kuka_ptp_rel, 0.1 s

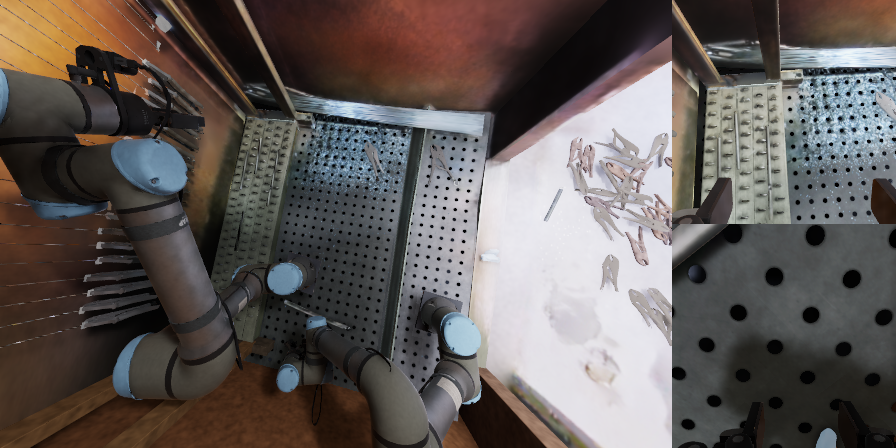R joints 198 -54 106 -153 -83 146, -351 239 103, -16 12 -98, -61 -79 1, 52. L joints 109 -107 79 -88 -97 15, 378 549 713, 48 1 -88, 2 -100 0, 88. Camera 187 60 1160, 8 15 -99, 26 -96 -13

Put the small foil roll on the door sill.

R: PTP_REL {A1 1.38, A2 2.44, A3 -4.06, A4 1.25, A5 -0.15, A6 0.30}
R: GRIP(52.6)
